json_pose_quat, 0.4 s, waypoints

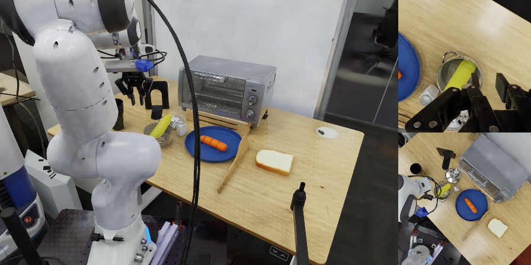R 434 61 221, -6 -5 -100, -2 100 -5, 29. Camera -505 -272 736, 82 9 -56, 11 -99 0
{"arm": {"position": [0.434, 0.061, 0.221], "rotation": [0.032, 0.008, -0.999, 0.027], "gripper": 0.029}}

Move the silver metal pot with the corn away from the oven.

{"arm": {"position": [0.510, 0.071, 0.102], "rotation": [0.000, -0.090, -0.996, 0.000]}}
